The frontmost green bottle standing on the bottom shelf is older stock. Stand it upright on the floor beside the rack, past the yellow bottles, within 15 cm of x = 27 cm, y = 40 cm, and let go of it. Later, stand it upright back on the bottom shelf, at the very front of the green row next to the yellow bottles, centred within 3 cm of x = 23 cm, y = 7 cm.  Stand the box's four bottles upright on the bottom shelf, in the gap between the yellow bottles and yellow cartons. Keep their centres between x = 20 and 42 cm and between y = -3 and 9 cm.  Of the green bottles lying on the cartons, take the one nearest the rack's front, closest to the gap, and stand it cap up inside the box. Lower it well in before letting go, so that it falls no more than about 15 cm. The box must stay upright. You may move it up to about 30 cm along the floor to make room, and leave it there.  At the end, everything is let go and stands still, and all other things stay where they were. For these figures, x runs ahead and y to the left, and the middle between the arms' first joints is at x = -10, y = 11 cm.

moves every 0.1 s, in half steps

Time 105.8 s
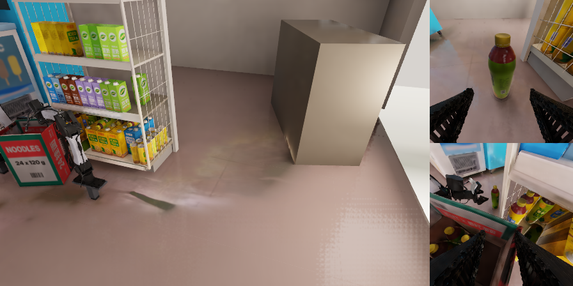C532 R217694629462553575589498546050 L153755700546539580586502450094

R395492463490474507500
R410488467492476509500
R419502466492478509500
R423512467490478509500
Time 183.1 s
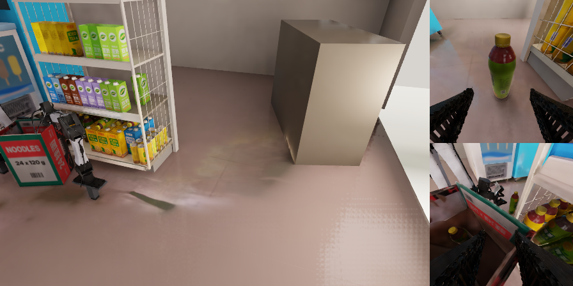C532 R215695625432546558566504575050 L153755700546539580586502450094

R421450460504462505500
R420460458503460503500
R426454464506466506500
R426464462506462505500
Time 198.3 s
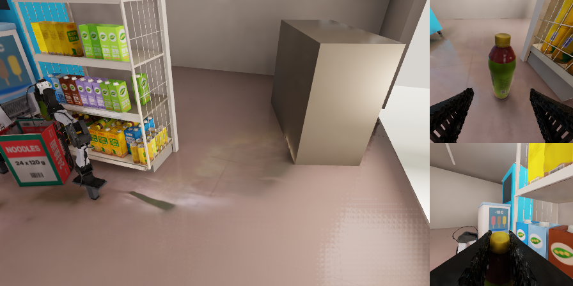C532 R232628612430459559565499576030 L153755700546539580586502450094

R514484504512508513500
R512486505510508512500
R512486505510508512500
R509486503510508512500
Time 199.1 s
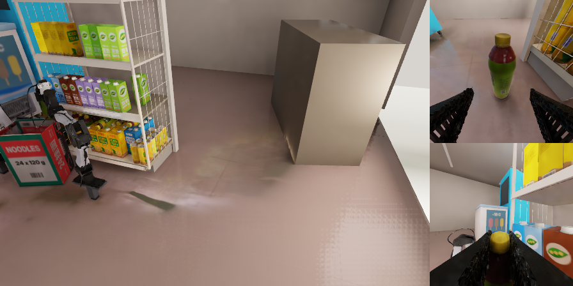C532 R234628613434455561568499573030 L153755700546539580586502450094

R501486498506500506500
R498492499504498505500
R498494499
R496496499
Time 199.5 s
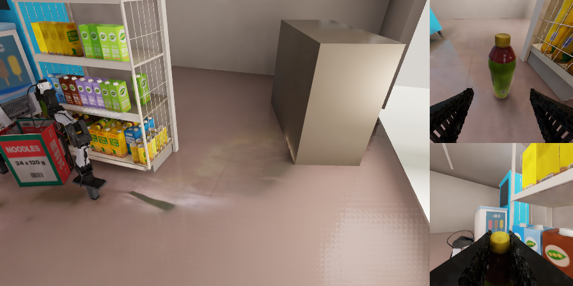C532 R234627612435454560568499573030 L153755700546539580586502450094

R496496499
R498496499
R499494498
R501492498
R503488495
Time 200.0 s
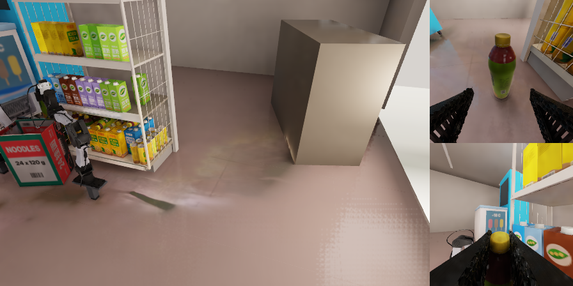C532 R233628613435455561568499573030 L153755700546539580586502450094

R505488494
R505488494
R507488496
R533496506503512503500 L510512518503500497500
R562506517501522502500 L521522533507500496500
R561504515501522502500 L521520535507500496500
R573514513500528500500 L529508547514500491500
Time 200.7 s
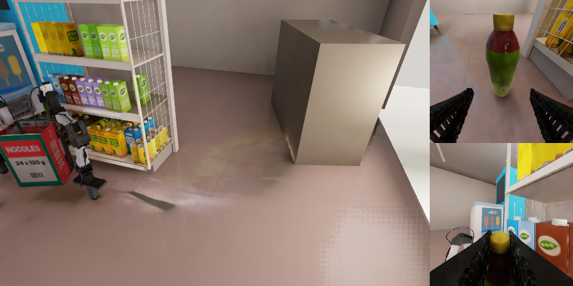C532 R237632618438458566573500568030 L154761703545541579586502450094

R575520506500530500500 L537496558521500487500
R575528504502530499500 L540502561521500487500
R557542510500530500500 L536504556517500488500
R541550512502528499500 L535496552519500488500
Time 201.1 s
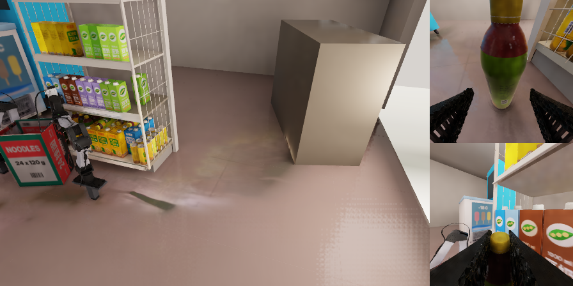C532 R243642621446463576582499558030 L159765711546535581587501450094

R530554510502526501500 L533496553519500488500
R525554507502524501500 L531502545515500489500
R520546504506522505500 L524506539514500491500
R511544503506518505500 L524504537512500492500
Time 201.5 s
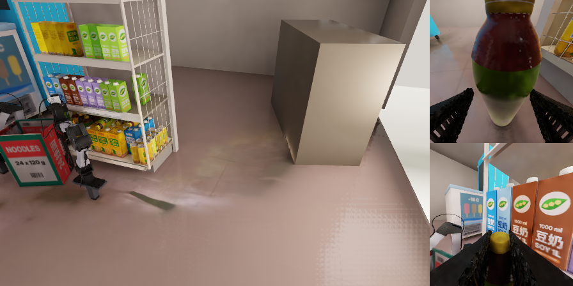C532 R245657625455468583588499548030 L163768718547529583587501450094

R508548506506518505500 L518500526510500493500
R501558510502518501500 L511496515507500496500
R500568513500518500500 L506494506505502496500
R501570516498518499500 L506496505
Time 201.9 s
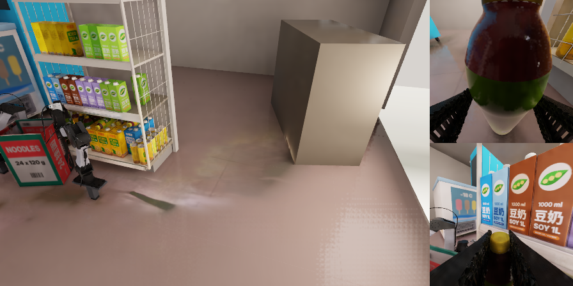C532 R245669627462471588592499539030 L164768720548526584587501450094

R503570518498518501500 L506496505
R505568517498518501500 L507496502
R506566521500518500500 L507498502
R508566525498518501500 L504500501
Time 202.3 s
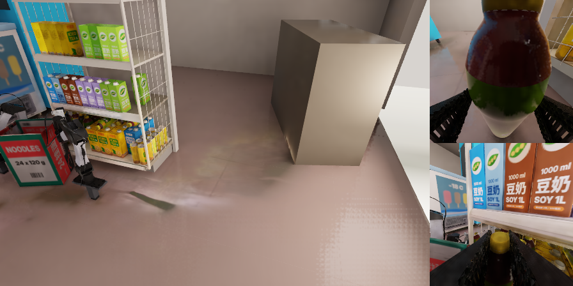C532 R246683632470475592595499530030 L165767720548525584587501450094

R509564529498516501500
R516558539498518501500
R521554548498518501500
R525550555498518501500
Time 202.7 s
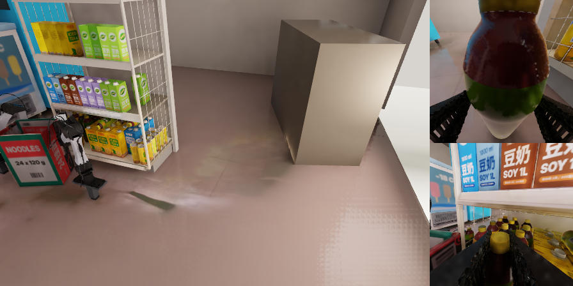C532 R246695638478479595598498522030 L165767720549524584586501449094

R531546561498518501500
R529534560499516502500
R522518550501512504500
R517502543504510507500
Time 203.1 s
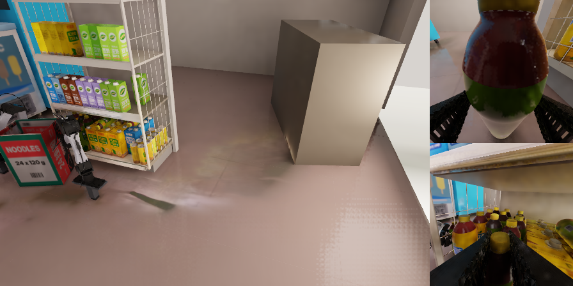C532 R252705647487483598599496513030 L165767720549524584586501449094

R514488538507508508500
R513486536507506508500
R509488529506504505500
R501496518505502503500
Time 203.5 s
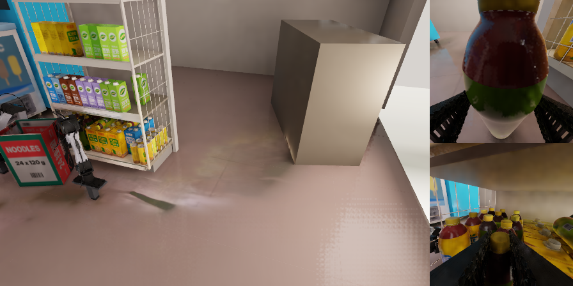C532 R255705651492481598600498508030 L165767720549524584586501449094

R493502511
R492506509
R492510509
R492510509
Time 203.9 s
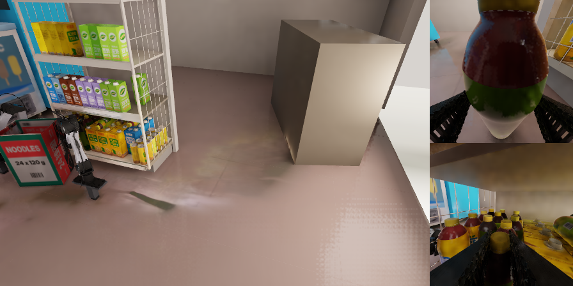C532 R255706651492479597600500508030 L165767720549524584586501449094

R494516508
R494520506500498500500
R494520506
R494520506
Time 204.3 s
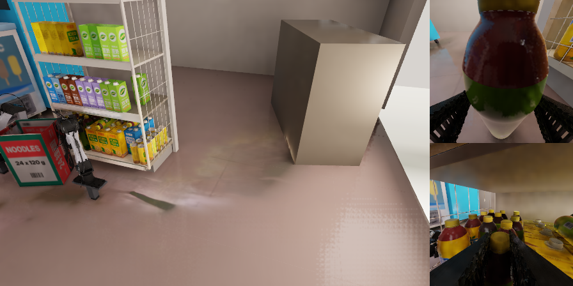C532 R255706651492477597600501508030 L165767720549524584586501449094

R494520506
R494520506
R494520506
R494520506
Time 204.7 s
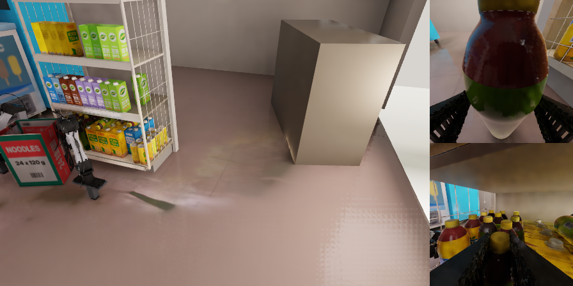C532 R255706651493477597600501508030 L165767720549524584586501449094

R494520506
R494518506494498495500
R493518504494498495500
R493518504494498494500
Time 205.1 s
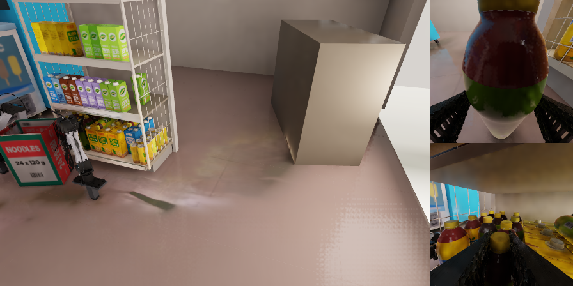C532 R255706652493476597600502508030 L165767720549524584586501449094

R495518504494498494500
R495518504494498494500
R495518504492498494500
R495518504492498494500
R495518504492498494500
R495518504492498494500
R495518504492498494500
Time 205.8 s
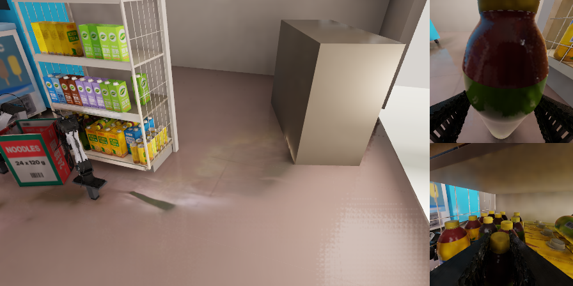C532 R255706652492475597600502508030 L165767720549524584586501449094

R495518504492498494500
R497518503492500494500
R497518503492500494500
R497518503492500494500
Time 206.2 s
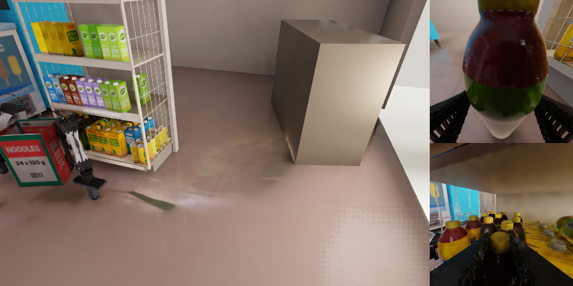C532 R254706652492475597600502509030 L165767720549524584586501449094

R499518502492500494500
R499518502493500496500
R499506498494500495500 L500502500500498500460
R500492492494500495500 L500502500500498500460
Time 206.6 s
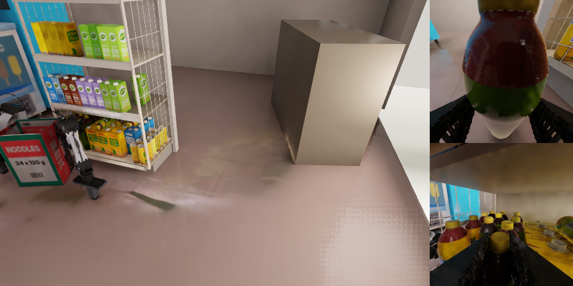C532 R254706652492476597600502509030 L166767720549524583586501449071

R502494493495502497520 L500502500500498500460
R503500495497502497520 L496502501500498500460
R505498494499502498513 L505472494504502499460
R508488491504504501500 L510444486507506496460
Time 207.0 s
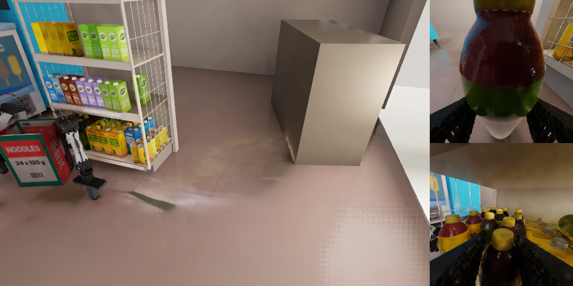C532 R254708652490481598600499510049 L166767720550524583586501449068

R509482474505504503500 L518418478509510495490
R510480457503502503500 L525394467511516495490
R510478443 L531372465516518491490
R507456422501496504500 L543332462524524484490
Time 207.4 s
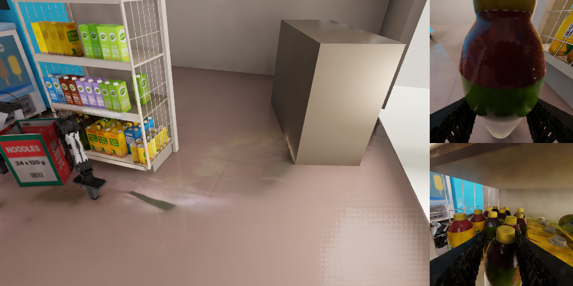C532 R252707648486483598599498513049 L166767715551534579584501446068

R513456441 L541332477531520480490
R517462461504504505500 L535336491537516476490
R519486486503508503500 L532340509544512472490
R517508493499510498500 L525348513544508472490
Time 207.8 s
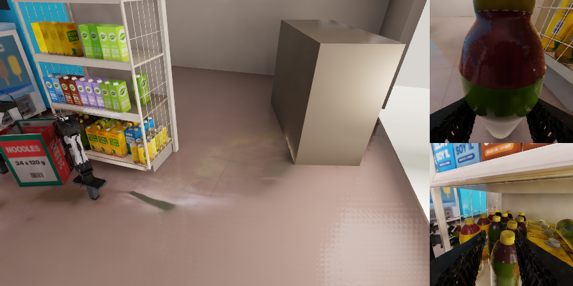C532 R252702643483482597599500517049 L168765711554539575581500442068

R519502492502510501500 L524346516544508472490
R518498490502510501500 L524342518546506471490
R516496491503508503500 L524344518546506471490
R512492492505506503500 L520356519544504472490
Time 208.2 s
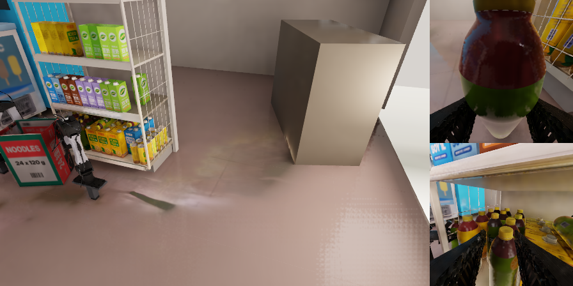C532 R253704642486484598599499515049 L169760711556535575580500440068

R506464467503498503500 L527336500542510473490
R494428445501488504500 L533326479537516476490
R494432452501486502500 L529352479530514480490
R490428453498484499500 L532366469522518485490
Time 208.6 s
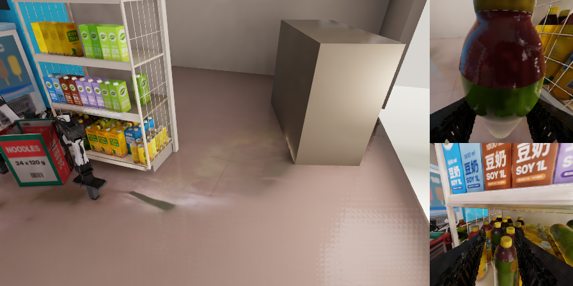C532 R254692634483478596598504519049 L173739709564520575576501435068

R481444464488480489500 L529386458512520492490
R470430457485472486500 L529390445506524498490
R474396456489468491500 L534374433506528498490
R474388456487464491500 L537360430509530495490
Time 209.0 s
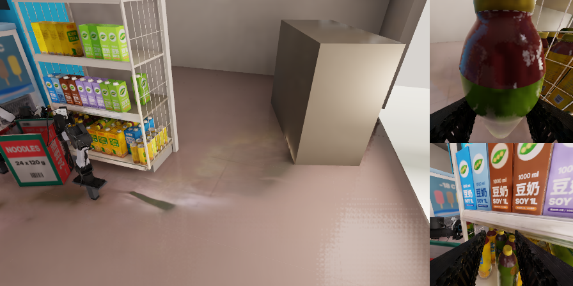C532 R254677627475479594596504527049 L176725699572520566567502426068

R471400454483460486500 L540356431508530493490
R471410453480456483500 L539350438508528493490
R470412449480454481500 L537346436508528493490
R468412445480454481500 L534342435508528493490
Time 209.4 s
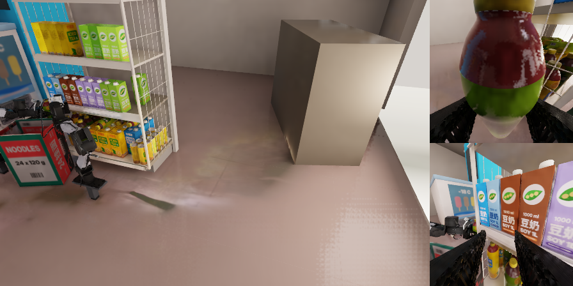C532 R252655620459482589591503542049 L182708688582520554555501417068

R465410446480454483500 L531342430508528493490
R460412445480454483500 L528342427508528493490
R449416451482452483500 L521344425508528493490
R436422455481452481500 L516344424508528493490
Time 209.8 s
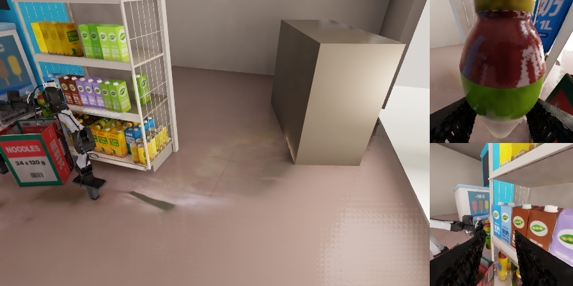C532 R250632612443483581582502558049 L186690676589520541542502409068

R425434460481452481500 L511344421508526491490
R423440461481452481500 L508344418508526491490
R444474467483462484500 L507356422508524491490
R465506475485474486500 L506370431507522489490
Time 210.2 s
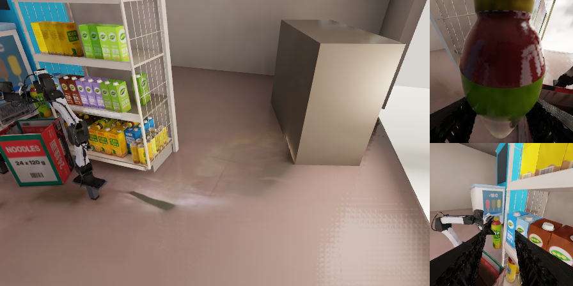C532 R241621610430491571571500571049 L188672663594520528529502404068

R485522478488484489500 L506384439507520489490
R490514482492488494500 L505416461506514492490
R493502483495490497500 L515420460506514492490
R495496485496490501500 L526418454506516492490
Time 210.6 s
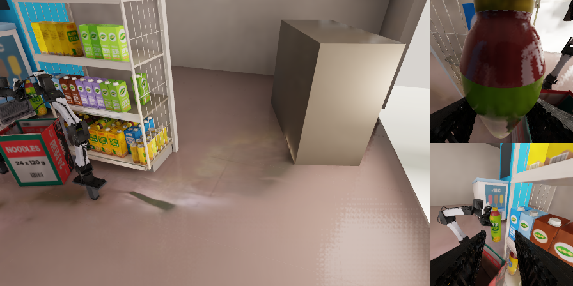C532 R239624608427496568568500573049 L188662655596520520520502402068

R496494487496492501500 L534410446505520490490
R496496493 L551412447507522489490
R497498497 L564426451505522490490
R496502501 L572442455504522493490
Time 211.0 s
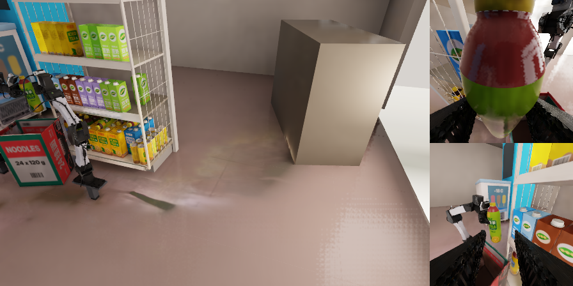C532 R239623607425497566566502575049 L193652643598517507506503400068

R497504503 L583462456501520498490
L585472457502520499490
L589474456501520498490
L566472478503510495490
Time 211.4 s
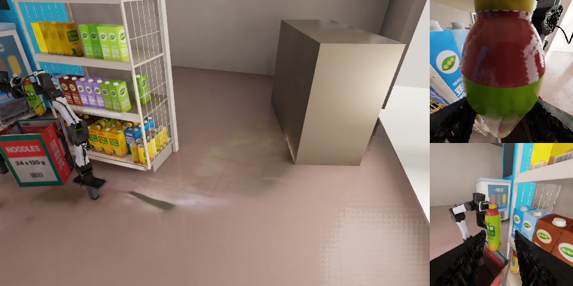C532 R239623607425497566566502575049 L204652633597522493492501400068

L569474481502510493490
L575472477502512493490
L591470468503516491490
L576472476503512491490
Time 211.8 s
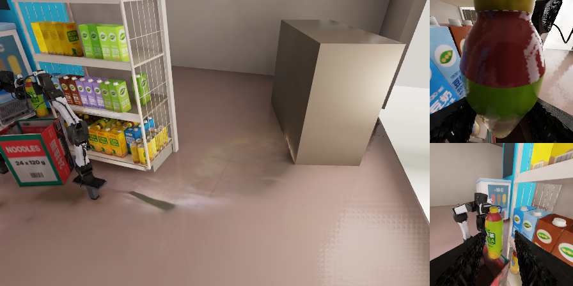C532 R239623607425497566566502575049 L213653628596524485485500401068

L576482475501514491490
L572480476501512491490
L575476473503514489490
L570474470503514489490
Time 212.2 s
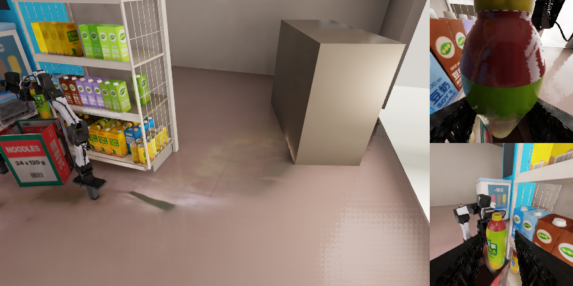C532 R239623607425497566566502575049 L222655623594526479479500402068

L561480475501514489490
L550480480500510492490
L545482484500508492490
L540482486500508492490
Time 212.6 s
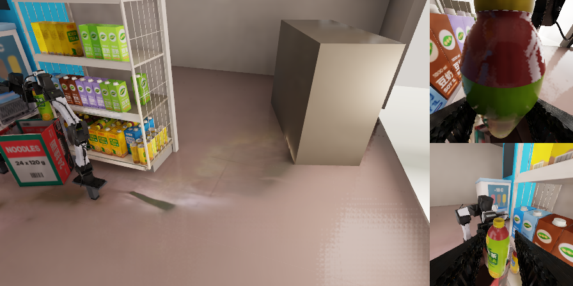C532 R239623607425497566566502575049 L227656620593528475474499403068

L538482486501508489490
L538482488500508492490
L538482488500506492490
L540482488501506491490
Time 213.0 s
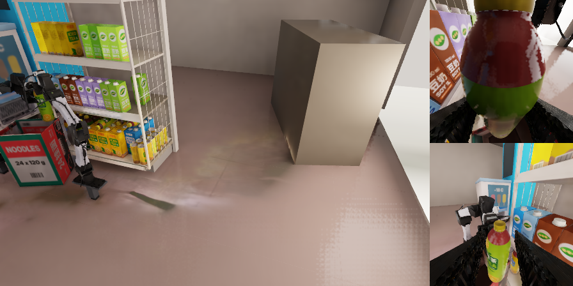C532 R239623607425497566566502575049 L229657618592529473472498404068

L534484489501506489490
L530482495501504489490
L527480498501504489490
L527480500501502489490
L527480500501502489490
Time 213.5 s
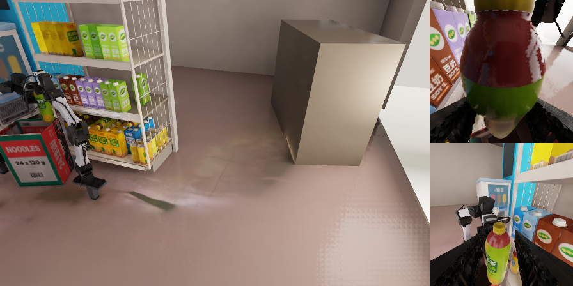C532 R239623607425497566566502575049 L230657618591529472471498404068

L527480500501502489490
L523482499499502490490
L514484498500502492490
L508480498500502492490
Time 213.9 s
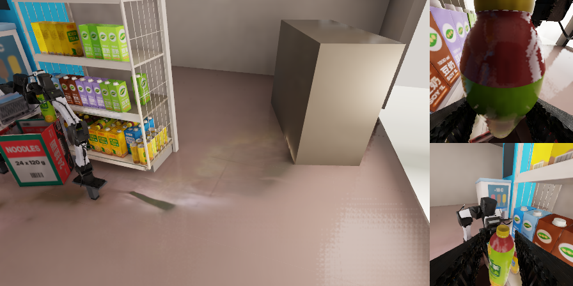C532 R239623607425497566566502575049 L233658618591529471470498404068

L503476497501502489490
L501478498501500491490
L499486498500500494490
L498492501
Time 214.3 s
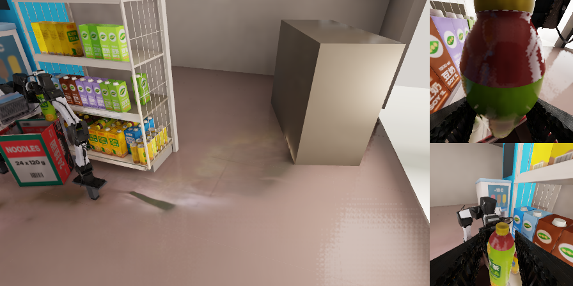C532 R239623607425497566566502575049 L234656617592526470469499405068

L499494502
L497496503
L499496502
R488504516502500501500 L499496502
R477508528 L499496502
R469512537502500501500 L499496502
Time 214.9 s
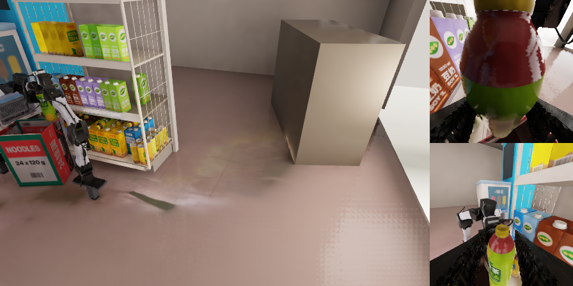C532 R237623608425495566566502575049 L234655617592525470469499405068

R468516537 L499496502
R473514534500500500500 L499496502
R482510529 L499496502
R486506523502500501500 L498496501
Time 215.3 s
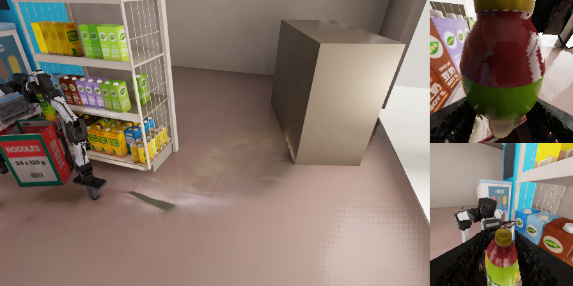C532 R233624612424494565565502576049 L234655617592525470469499405068

R489508524
R487512525501502502500
R485514526
R484514524
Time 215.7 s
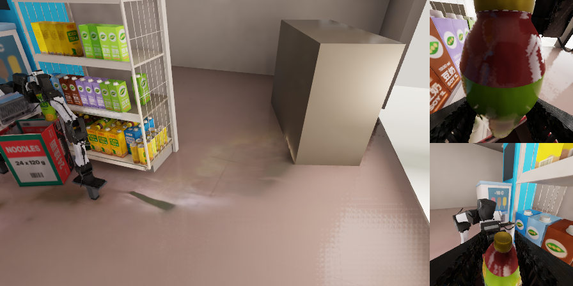C532 R231624614425493565565502576049 L234655617592525470469499405068

R489512520
R496510516
R500508513
R499510511
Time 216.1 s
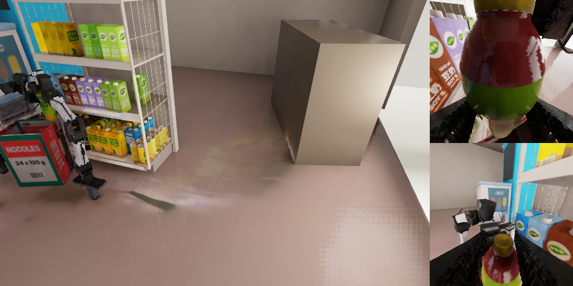C532 R230624615425492565565502576049 L234655617592525470469499405068

R499510511
R499510511
R499512511
R499510509
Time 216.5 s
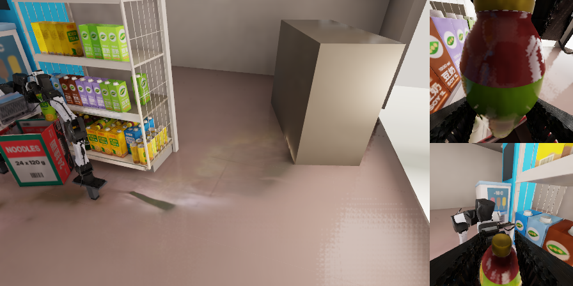C532 R230625616425493566566502575049 L234655617592525470469499405068

R497508505
hold
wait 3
R503502497
R506504494
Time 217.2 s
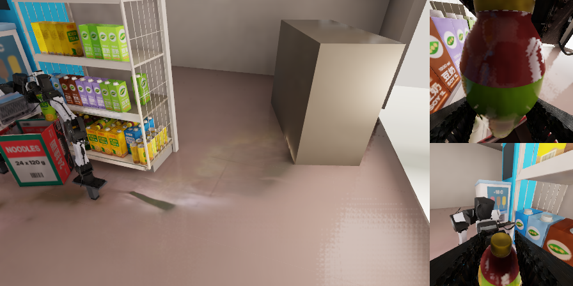C532 R230626616425494566566502575049 L234655617592525470469499405068

R506502494502498499460
R508494493502498501460
R507494489502498499469 L499496502
R505498490501498498472 L498496501
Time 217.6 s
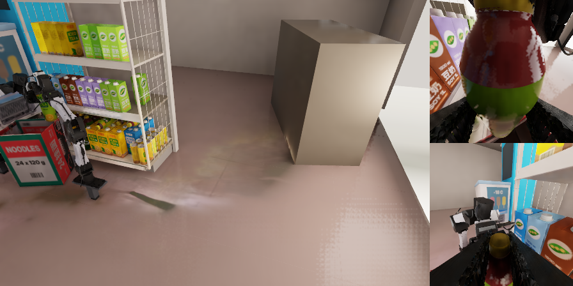C532 R230626617425493566566503575029 L234656617592526471470499405068

R505498490503498497472 L500496500
R505498490503498497472 L499496498
R505498490 L500496500
R505498490 L498496501
R505498490 L500496500
R505498490 L499496498
